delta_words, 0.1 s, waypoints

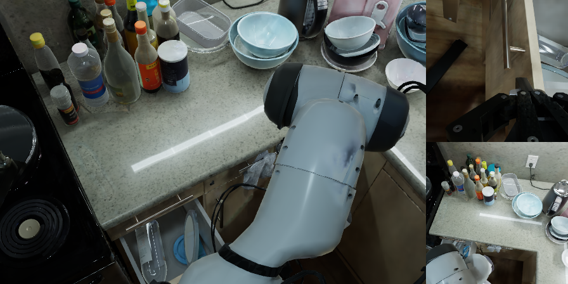R 83 1179 395, -66 75 -9, -47 -31 83, 1. Camera 1030, 0 83 55, 100 0 0

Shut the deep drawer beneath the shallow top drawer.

R left 22 down 53 away 4 tipaway 0 close 1
